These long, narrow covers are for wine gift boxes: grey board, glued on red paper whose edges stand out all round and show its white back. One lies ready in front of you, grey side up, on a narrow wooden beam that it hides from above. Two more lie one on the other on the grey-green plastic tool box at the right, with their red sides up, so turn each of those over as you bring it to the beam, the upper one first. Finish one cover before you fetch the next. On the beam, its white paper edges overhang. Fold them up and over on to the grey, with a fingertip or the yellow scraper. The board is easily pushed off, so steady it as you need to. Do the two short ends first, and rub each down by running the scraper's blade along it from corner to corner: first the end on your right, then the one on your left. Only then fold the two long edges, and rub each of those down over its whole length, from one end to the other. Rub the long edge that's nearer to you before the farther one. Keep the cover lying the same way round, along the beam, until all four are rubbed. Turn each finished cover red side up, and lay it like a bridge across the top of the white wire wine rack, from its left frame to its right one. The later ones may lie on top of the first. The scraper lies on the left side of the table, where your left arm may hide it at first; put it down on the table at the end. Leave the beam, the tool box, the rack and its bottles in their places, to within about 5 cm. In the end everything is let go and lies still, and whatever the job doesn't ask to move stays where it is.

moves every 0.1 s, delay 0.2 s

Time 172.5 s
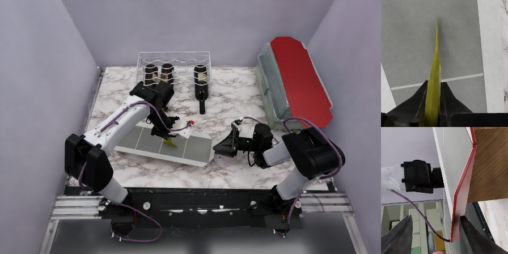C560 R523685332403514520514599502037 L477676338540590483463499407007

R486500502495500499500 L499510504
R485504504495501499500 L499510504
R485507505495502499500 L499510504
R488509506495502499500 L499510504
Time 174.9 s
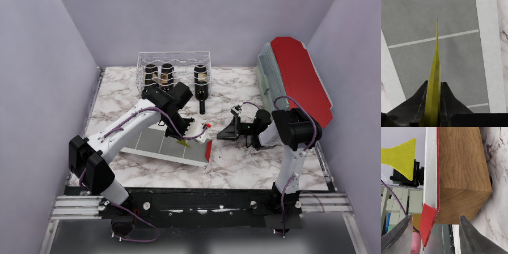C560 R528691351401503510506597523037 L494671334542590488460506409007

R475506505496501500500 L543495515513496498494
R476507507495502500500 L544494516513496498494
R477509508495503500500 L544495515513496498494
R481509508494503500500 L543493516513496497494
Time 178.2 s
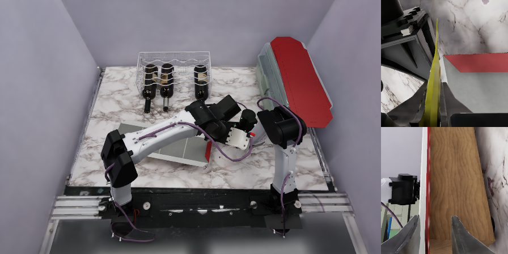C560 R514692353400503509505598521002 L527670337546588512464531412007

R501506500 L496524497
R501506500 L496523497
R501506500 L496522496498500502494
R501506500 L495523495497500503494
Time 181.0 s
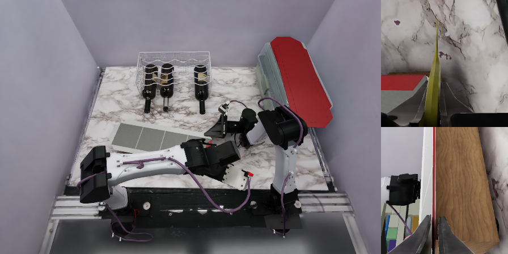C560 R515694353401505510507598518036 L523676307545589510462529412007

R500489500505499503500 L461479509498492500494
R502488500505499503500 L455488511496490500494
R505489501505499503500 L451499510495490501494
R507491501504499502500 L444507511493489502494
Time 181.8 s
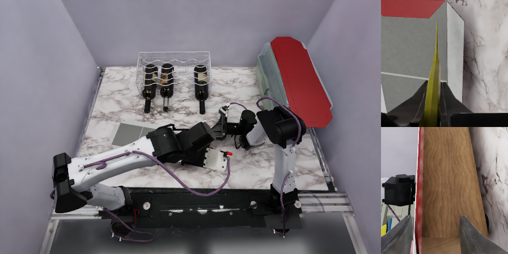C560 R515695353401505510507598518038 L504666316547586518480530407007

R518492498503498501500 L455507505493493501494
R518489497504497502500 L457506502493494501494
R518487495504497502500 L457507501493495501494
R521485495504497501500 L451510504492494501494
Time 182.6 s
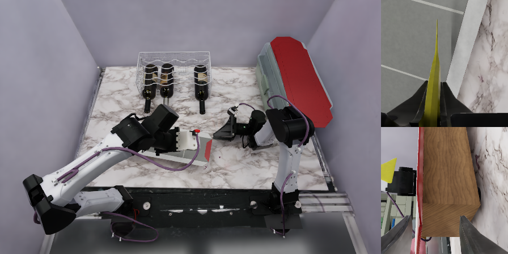C560 R526694353401505512507598517037 L481666325545586522503523403007

R509471494502498500500 L460509499493497500494
R506474494500499498493 L463509496492498500494
R502478492497500496493 L464509495492499499494
R500478491495501494495 L458509498491496498494
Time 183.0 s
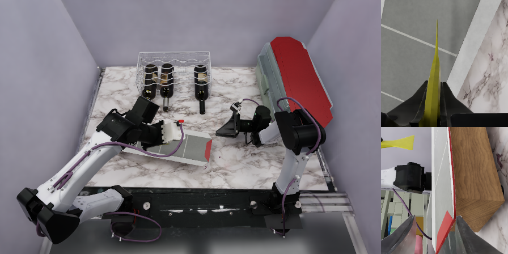C560 R527685352401505511507598521030 L468666330543587525513521403007

R499481493497501495500 L466508496493498498494
R497489494495503492500 L469506496493499497494
R494497495493504489500 L470506497493499496494
R491498495491505487500 L463505501492497496494
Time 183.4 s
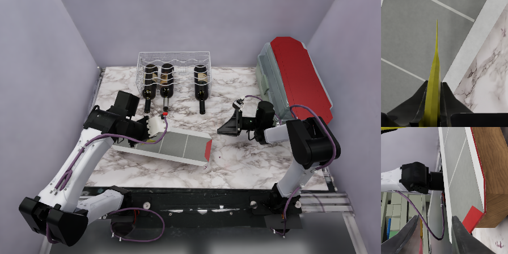C560 R528679350401510513512598518025 L456667334541588526523517404007

R492494497495504489500 L472503500493498496494
R493493499496505489494 L474500501494499495494
R493495499495505488494 L474499501495499494494
R491494498494506487500 L467499503494496494494
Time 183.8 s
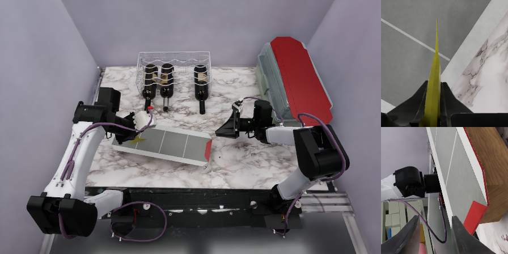C560 R526680348404522516524597509024 L444668337539589525532512406007

R492491499497504489500 L474500501495498495494
R493490499497505489500 L476501500495498494494
R493491499496505488500 L475500501495498493494
R491490498496506487500 L468499504495495493494
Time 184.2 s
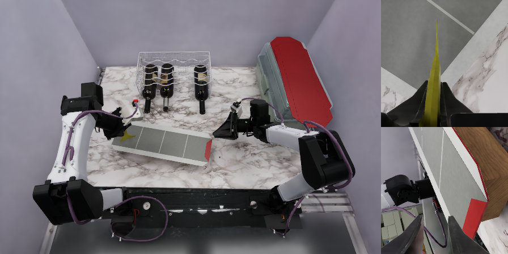C560 R523681347408535519536593501020 L432669341538589525540509409007

R492489499497505490500 L476499502495496494494
R493489499497505489495 L478500501495497493494
R494489500496506489495 L477499501495496493494
R491488499495507487500 L468498504495493492494
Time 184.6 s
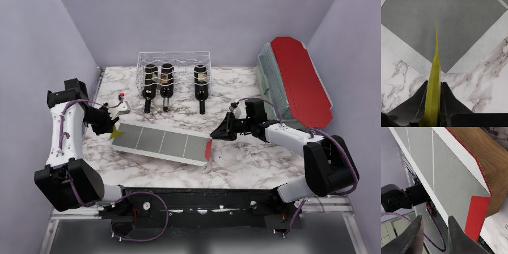C560 R521681345414547520547588495019 L421669345536589526547506412007

R493486499496506491500 L476500501496495493494
R493486499495507489500 L478502501496495492494
R493487499494509488500 L479502500495495492494
R491486498494509487500 L476501503496494492494
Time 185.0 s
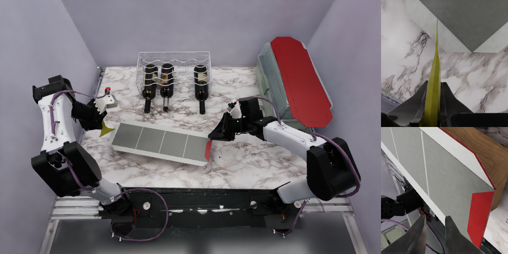C560 R519681344422559521557581488016 L409669349535590527555504417007

R489486496493510485494 L479504501496494492494
R490487495491512482495 L488506498496496492494
R489487495490513479495 L499503494497499493494
R489490494489514478500 L505500493498500493494
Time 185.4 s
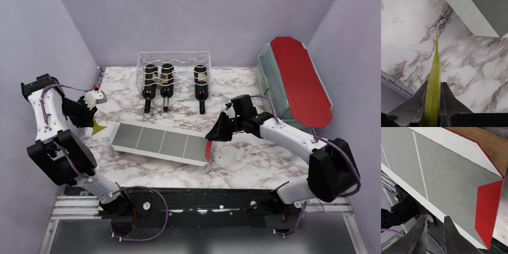C560 R515679342433571521568570479011 L398671353534590528562501421007

R492497493486515476500 L508498492498501493494
R495502491485516474500 L509498491499501493494
R496501491485516474500 L508498492499501494494
R496499490486516474500 L509499491498501493494
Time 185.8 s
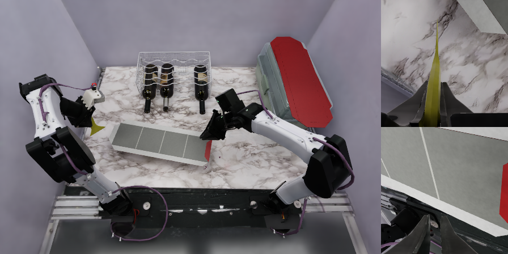C560 R510676341450585519578553468009 L397671353534590527562500422007

R496499489487516474500 L508499492498501494494
R496500488487515474500 L507499494499501495494
R489508491489513477490 L505500497
R483515493490510480490 L502500499
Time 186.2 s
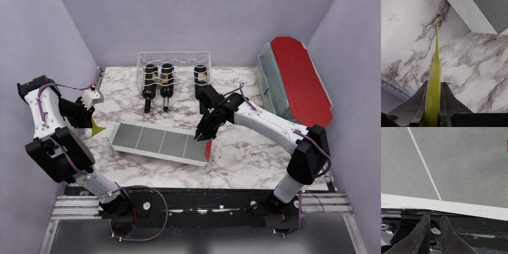C560 R504676339472595513584531455009 L399671351539589526562496422007

R478522497493506486500
R474524500496504490500
R475520503498502494500
R477513504500501497500
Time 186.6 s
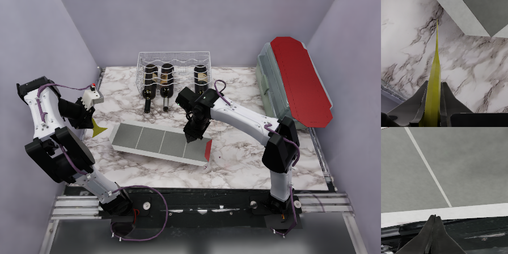C560 R496683338487599506585514450000 L400670351540588526561495421007

R480509505
R488504503
R493506502
R497508501
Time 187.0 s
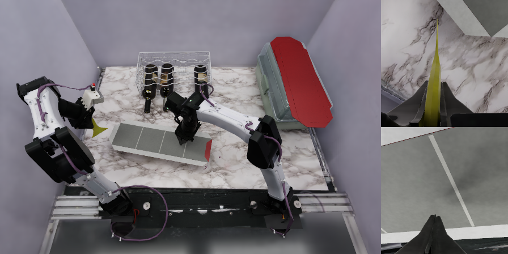C560 R489688339489599505586512450000 L400670351540588526561495421007

R498509501
R499513500
R501514499
R500513499
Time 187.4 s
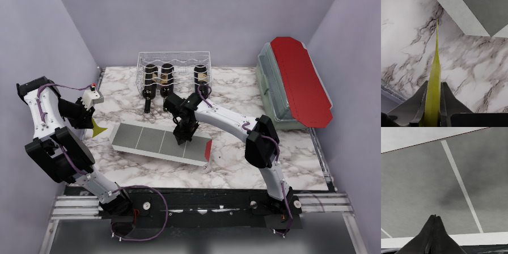C560 R488690340488599506586513450000 L400670351540588526561495421007

R501511499500502498500
R502511499500502496500
R503512499499502495500
R503512499499502496500
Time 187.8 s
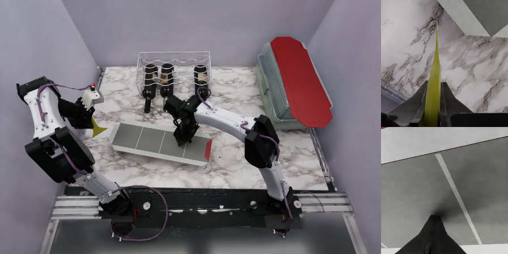C560 R488692340488599506586513450000 L400670351540588526561495421007

R503511499499502496500
R503511499499502496500
R503511499499502496500
R503511499499502496500
R503511499499502496500
R503511499499502496500
R503511499499502496500
R503511499499501496500
R503511499500500496500
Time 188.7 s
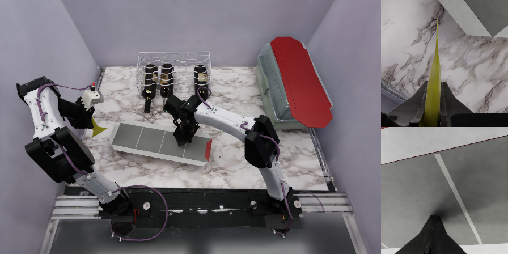C560 R488692340489599506585513449000 L400670351540588526561496421007

R503511499500500496500
R503511499500500496500
R503511499500500496500
R503511499500500496500 L499515499500499499494
R503511499500500496500 L499530500502499498494
R503511499500500496500 L499527500
R503511499500500496500 L497525505504500500494
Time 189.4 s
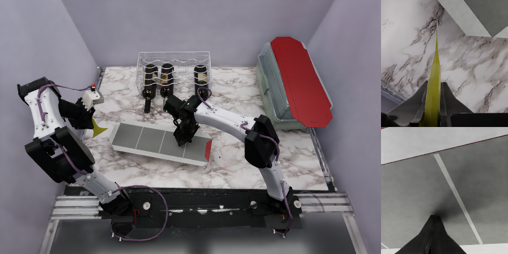C560 R488692340489599506585513449000 L400675350541588524562493422007

R503511499500500496500 L496521510506500502494
R503511499500500496500 L502520508506501501494
R503511499500500496500 L508515506505501500494
R503511499500500496500 L513503507505501501494
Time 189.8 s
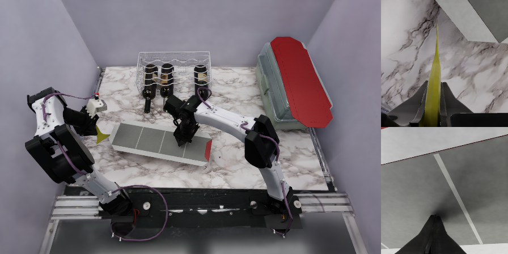C560 R488692340489599506585513449000 L400685349542588524562491422007

R503511499500500496500 L518495507506501501494
R503511499500500496500 L519488505506500501494
R503511499500500496500 L518482504505500501494
R503511499500500496500 L513474505505499501494
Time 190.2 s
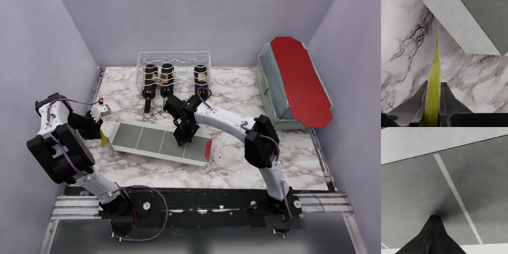C560 R488692340489599506585513449000 L403689348542588524562492422007

R503511499500500496500 L511468504504499502494
R503511499500500496500 L510465503504500503494
R503511499500500496500 L509460503504500505494
R503511499500500496500 L512464502504500507494
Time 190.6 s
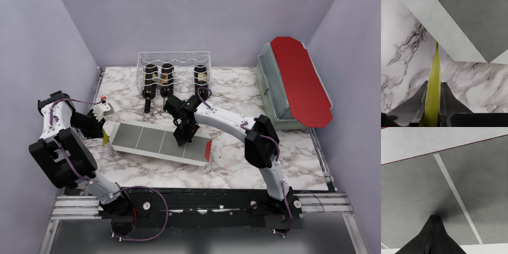C560 R488692340489599506585513449000 L405684349541588526563494422007

R503511499500500496500 L515470499503500507494
R503511499500500496500 L520478497502500507494
R503511499500500496500 L523484495502499507494
R503511499500500496500 L524491494502499506494
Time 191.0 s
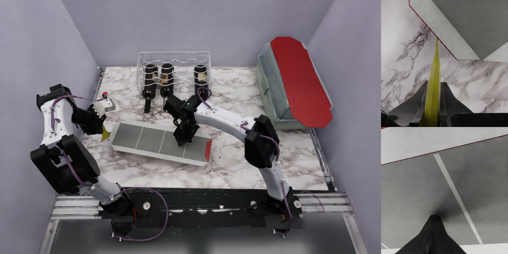C560 R488692340489599506585513449000 L408677350535589529562501421007

R503511499500500496500 L526495493501498504494
R503511499500500496500 L529498493
R503511499500500496500 L531500493499499497494
R503511499500500496500 L531501493499500494494
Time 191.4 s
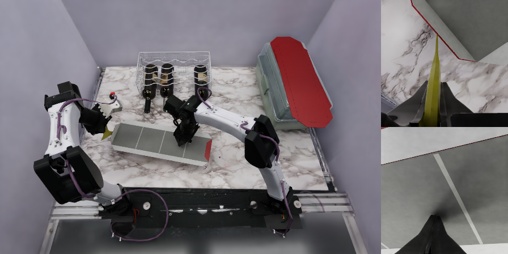C560 R488692340489599506585513449000 L410676349524592531562510422007

R503511499500500496500 L531501492499500492494
R503511499500500496500 L529496492498501491494
R503511499500500496500 L528491493498502490494
R503511499500500496500 L528485497500504490494
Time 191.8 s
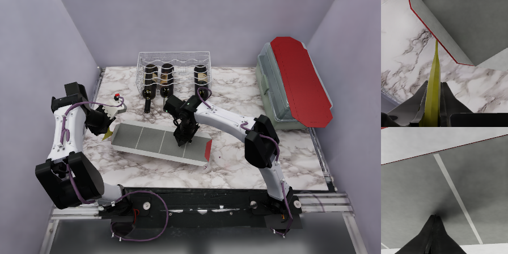C560 R488692340489599506585513449000 L412677349520592533563514423007

R503511499500500496500 L528480501502506491494
R503511499500500496500 L528478510507509492494
R503511499500500496500 L528479517510512493494
R503511499500500496500 L527481519511512493494
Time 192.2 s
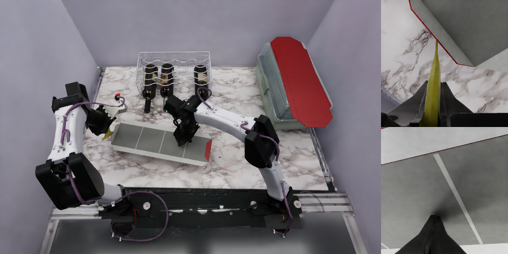C560 R488692340489599506585513449000 L412676349520592533562514423007

R503511499500500496500 L527482522513513493494
R503511499500500496500 L527483525514514493494
R503511499499500496500 L527483526515514493494
R503511499499500496500 L526484526514513493494
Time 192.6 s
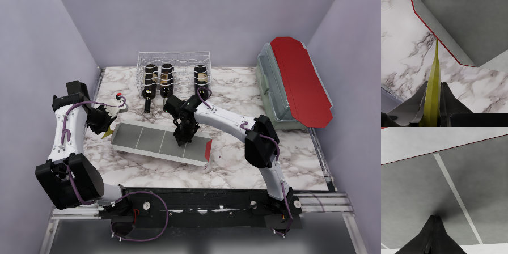C560 R488692340489599506585512449000 L413676351520592534559517421007

R503511498499500496500 L525485525514513493494
R503511498499500496500 L524486524513512493494
R503511498499500496500 L524487523513512493494
R503511498499500497500 L522489520511511493494
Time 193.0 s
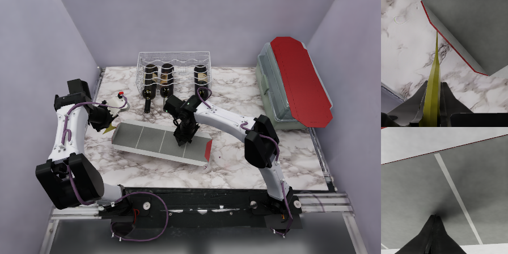C560 R489692340489599506585512449000 L414674355522589539554522419007

R502511498499499497500 L518490515509509495494
R503511498499499496500 L514492511507507496494
R503511498499500496500 L510493510506506498494
R502511498499500497500 L509493509506505499494
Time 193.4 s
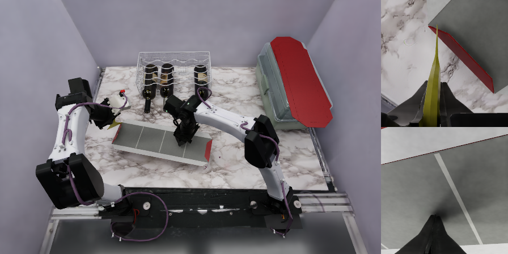C560 R489692340489599506585512449000 L417673358528586542551524417007

R503511498499499497500 L508493508505505499494
R503511498499500497500 L507494507504504499494
R502511498499500496500 L504495504503502499494
R503511498499499496500 L501496503
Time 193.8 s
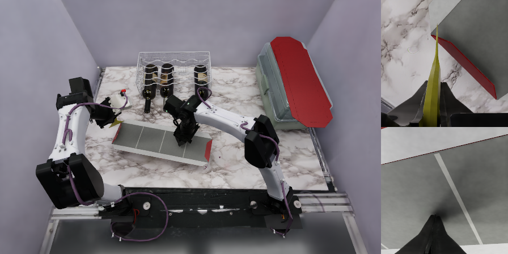C560 R489692340489599506585512449000 L419673359531585544548526416007

R503511498499500496500 L500497502
R503511498499500497500 L500497501
R503511498499500497500 L499498500
R502511498499499497500 L499498500
